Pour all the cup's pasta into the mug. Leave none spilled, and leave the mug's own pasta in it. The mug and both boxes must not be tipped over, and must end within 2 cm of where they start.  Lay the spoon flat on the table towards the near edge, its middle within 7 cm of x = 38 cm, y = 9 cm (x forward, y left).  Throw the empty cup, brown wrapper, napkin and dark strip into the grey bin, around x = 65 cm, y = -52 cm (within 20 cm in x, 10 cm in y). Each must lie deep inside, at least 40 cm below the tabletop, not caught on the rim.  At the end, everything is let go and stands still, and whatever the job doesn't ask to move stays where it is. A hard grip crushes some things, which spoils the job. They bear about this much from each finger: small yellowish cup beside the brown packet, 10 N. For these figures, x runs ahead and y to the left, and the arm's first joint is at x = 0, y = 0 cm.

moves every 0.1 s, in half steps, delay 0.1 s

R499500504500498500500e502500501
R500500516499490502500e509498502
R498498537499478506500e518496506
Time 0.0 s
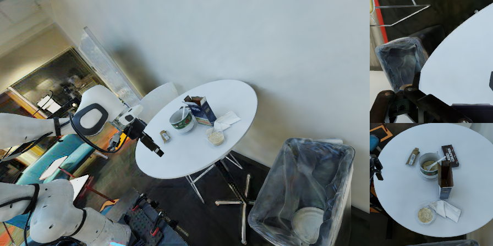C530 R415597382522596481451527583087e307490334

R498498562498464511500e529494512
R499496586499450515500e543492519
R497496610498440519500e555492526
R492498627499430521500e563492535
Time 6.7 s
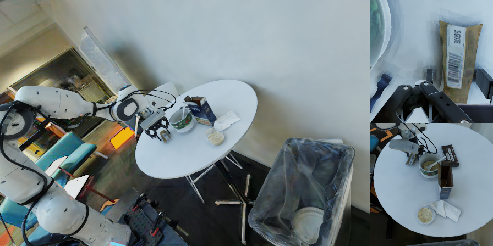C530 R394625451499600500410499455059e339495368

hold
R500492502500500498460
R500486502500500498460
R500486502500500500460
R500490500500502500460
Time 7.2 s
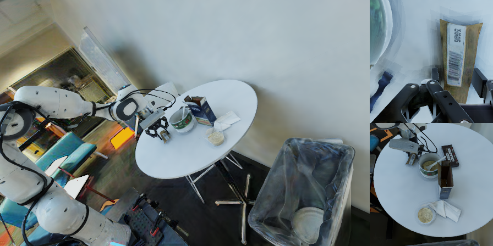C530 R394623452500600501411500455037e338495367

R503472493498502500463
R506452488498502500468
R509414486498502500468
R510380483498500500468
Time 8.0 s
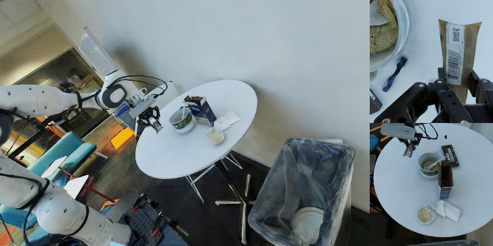C530 R396597449501600502410501456032e331491356

R509342494
R511346495
R512364497
R514380497
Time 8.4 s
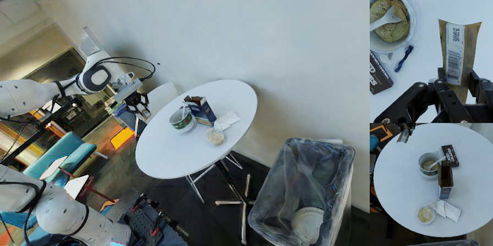C530 R396573448501600502411502455032e326489350

R514424499
R515462501495502503490
R515488501495502503490
R513500501495502503490
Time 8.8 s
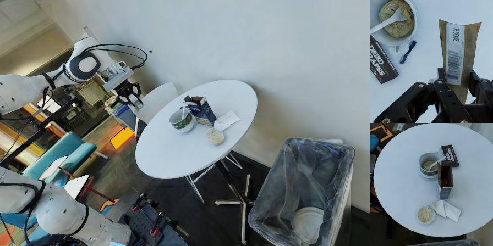C530 R396564448501600502411502455032e325489349

R515502503
R515502503
R513502505
R510502506
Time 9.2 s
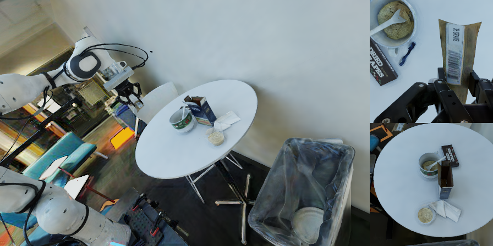C530 R397564448500600501410500456032e326489350

R505500505
hold
hold
R496498499
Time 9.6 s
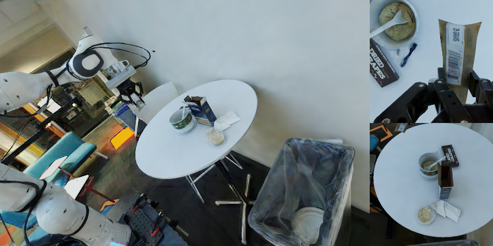C530 R398564449499600500410499456032e328490351

R497498497
R497500497
R499500494
R499500494
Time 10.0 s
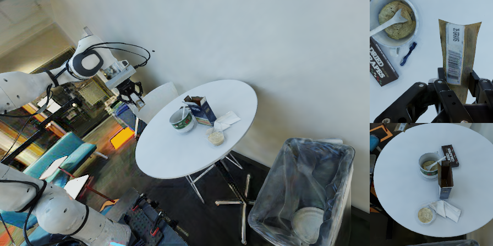C530 R398564449500600500410500456032e328490351

R499500494
R499500494
R497500497
R497500497
R497500497
R497502497
R497502497
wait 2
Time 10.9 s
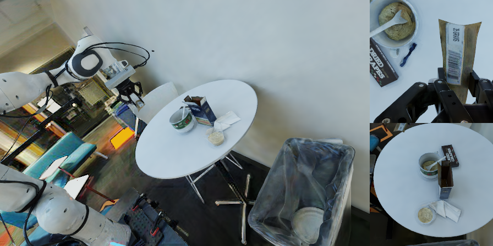C530 R398564448500600500410500456032e327490351

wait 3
R521500503502506500490e506502507
R572502500504522499490e524506523
R650506492507546496490e553514543
R743514475513572495490e593526565
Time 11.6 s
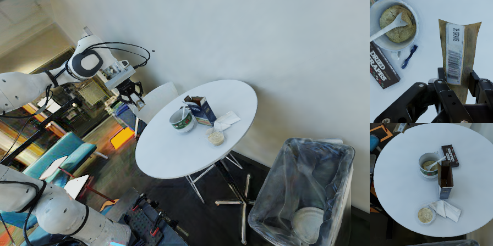C530 R403564446501600501407501463032e330490352

R709516482510558498490e586524562
R761530456512574497490e621540571
R808542421516592498490e652558563
R747534439516574498490e630552548
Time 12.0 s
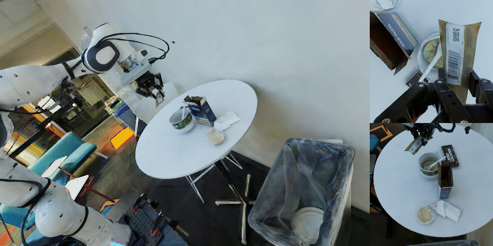C530 R439566436507600505400507499032e340493357

R789548384520586499490e659572531
R699536429516560500490e619558520
R741546368520578497490e644578500
R769560304521592495490e660596473
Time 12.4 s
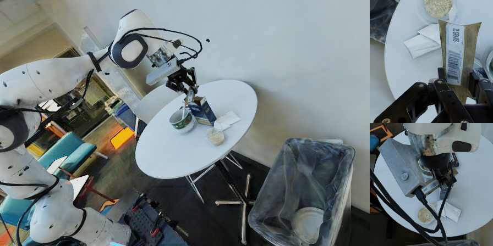C530 R474572416512599508407508536032e357500359

R716550341519574495490e631582474
R718564296521576495490e637596454
R694568291523576493490e626602442
R645548354519556494490e596582453
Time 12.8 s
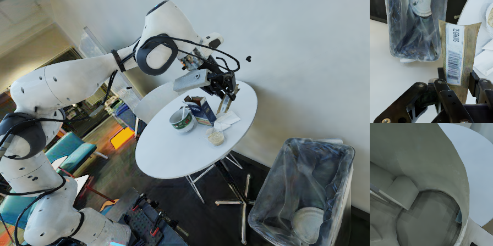C530 R504580382519598507430508571032e372509354

R623546357517550494490e585580450
R591534405516538496490e565566462
R564522450514526497490e548550475
R543514484512514497490
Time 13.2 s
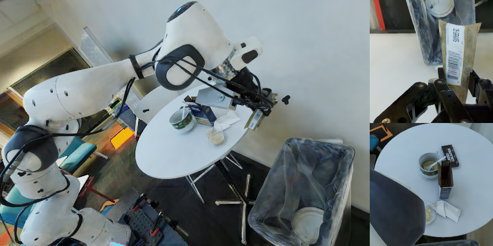C530 R517585360523597506447507584032e381516348

R530508505512506497490
R524506513510504498490
R521506510510504500490
R520508506508504500490
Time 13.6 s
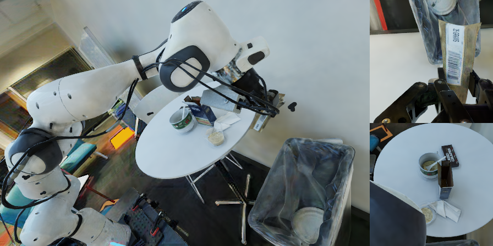C530 R519585361524597507448506585032e383518347

R517510502508502500490
R510510500
R504504501
R500500502
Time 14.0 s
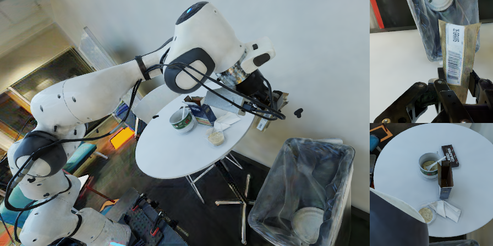C530 R521587361524597510450503586032e385520346

R497496503
R495496503
R494498501
R494500499
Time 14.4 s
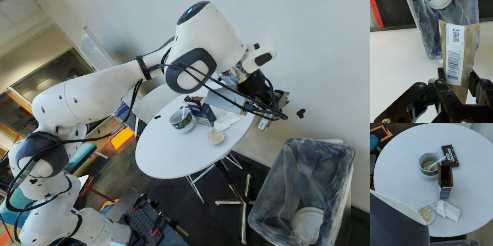C530 R521587361524596511450503586032e385521346

R493500497
R493500497
R496498499
R496498499
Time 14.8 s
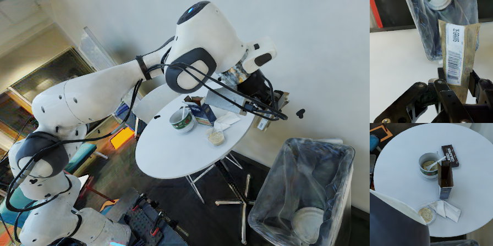C530 R521587361524597511449503586032e385521346

R496498499
R496498499498500500540
R496498499498500500540
R498498499498500500540
R498498499498500500540
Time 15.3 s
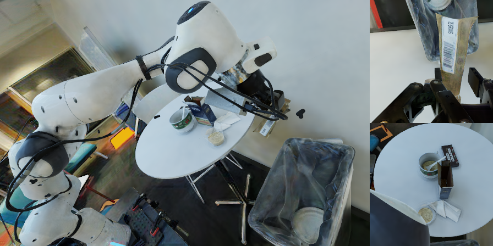C530 R521587361524597511449503586049e385521346

R498498499498500500538
R498500499498500499529
R499500496498500499520
R499502496498500499510
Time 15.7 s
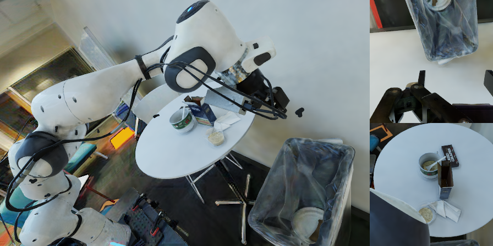C530 R521586362524597511449503586086e385521346

R499502496
R499504496
hold
hold
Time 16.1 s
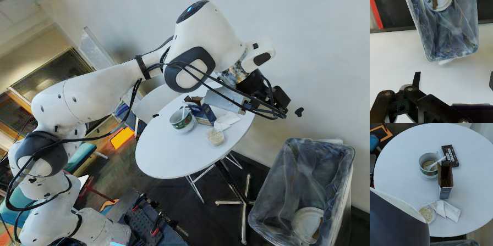C530 R520587361523597510449503586087e385520347

hold
hold
hold
hold
